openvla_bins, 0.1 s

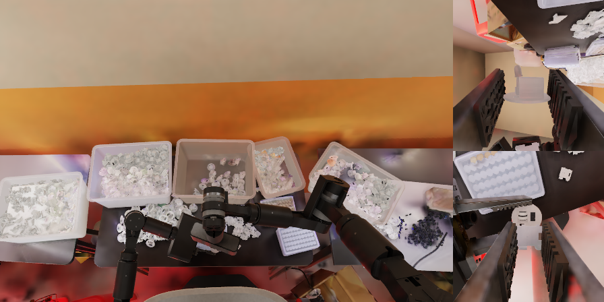R -35 308 1068, -1 44 90, 94 32 -15, 18. L -47 330 1121, 89 39 24, 28 -87 40, 32. Camera 1242, 1 -44 -90

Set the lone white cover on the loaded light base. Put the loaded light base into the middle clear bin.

128 129 130 128 128 128 0 128 128 127 129 128 129 0
